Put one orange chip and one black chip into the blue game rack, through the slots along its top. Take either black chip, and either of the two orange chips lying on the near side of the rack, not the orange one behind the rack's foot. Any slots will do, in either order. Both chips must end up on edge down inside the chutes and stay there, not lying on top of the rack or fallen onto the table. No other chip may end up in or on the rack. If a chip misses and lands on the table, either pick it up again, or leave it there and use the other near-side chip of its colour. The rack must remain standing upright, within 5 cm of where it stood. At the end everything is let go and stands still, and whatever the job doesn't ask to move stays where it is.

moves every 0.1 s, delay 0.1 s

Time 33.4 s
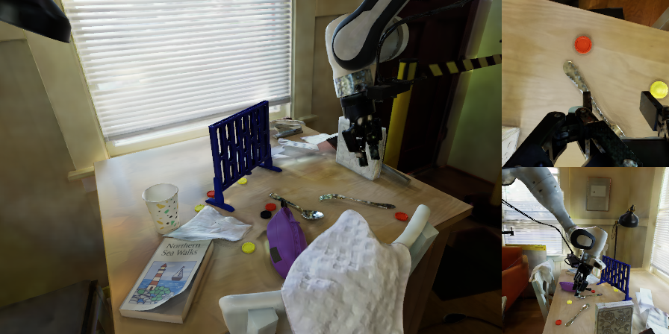C528 R570594421523592469424497435053e617454376

R516532490490503493500
R515534489488503492500
R516536488487503491500
R515541488487503491500
R512542490487502492500
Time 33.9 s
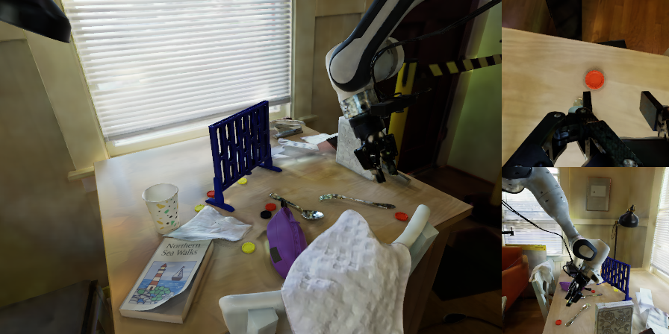C528 R581603416534584456421500439053e610460380

R509540491488502493500
R505535493490501495500
R501530495493501498500
R498526496495501500500
R496521497496501502500
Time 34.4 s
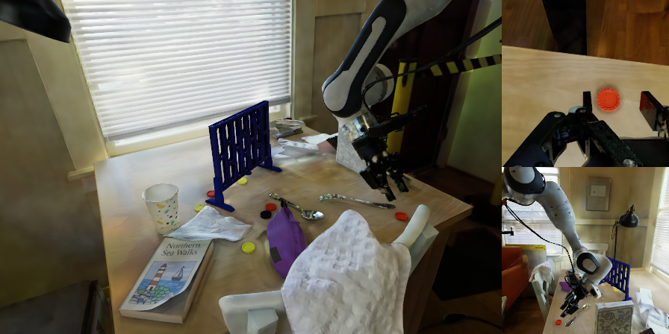C528 R587615412542574447419504441053e603470386

R496518497496500503500
R495517497497500503500
R496517497497501503500
R496518497497501503500
R496519498497501503500
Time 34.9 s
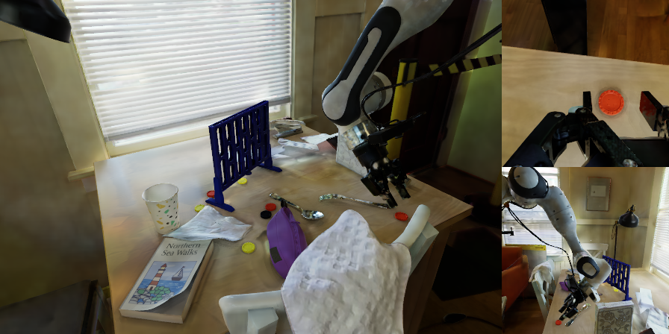C528 R588618411543573446419504441053e601473387

R495517499498500504500
R494515500498500504500
R493512500499500504500
R492511501499501504500
R492511501499501504500
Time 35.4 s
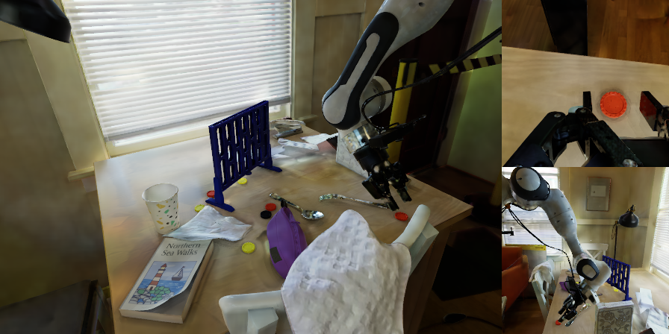C528 R589619410543572445419503441053e600475388

R492511501499501504500
R494510501499500504500
R497508501
R498505501
R499502500
